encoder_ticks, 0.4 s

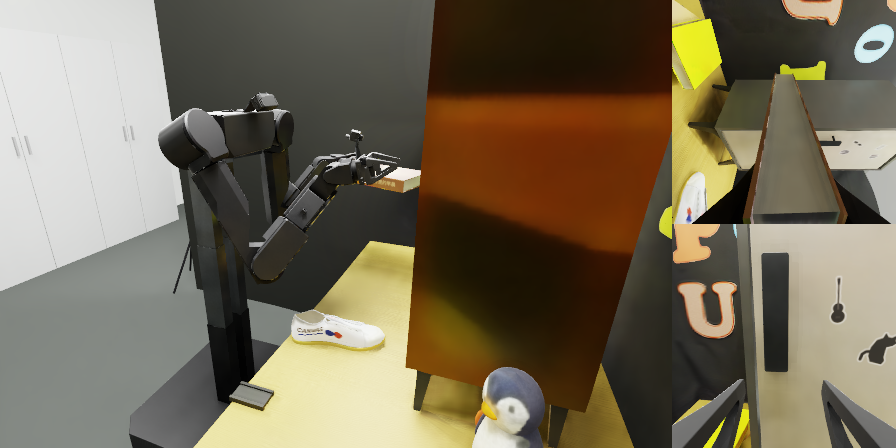R joints -27 -5 42 -111 19 -35 42, 588 -2 471, 97 6 22, 7 -100 -1, 59. L joints -5 -13 53 132 109 48 -60, 419 370 373, 93 -36 0, 1 1 100, 39. Torso joints 40. Base. Camera 777 -950 653, -33 88 -34, 94 35 0
1740,1989,2523,788,2261,1655,2530,59,1989,1895,2649,3545,3286,2599,1368,39,40,0,0,2048

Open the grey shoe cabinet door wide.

1706,1994,2526,826,2226,1631,2521,60,1989,1895,2649,3545,3286,2599,1368,0,40,0,0,2048
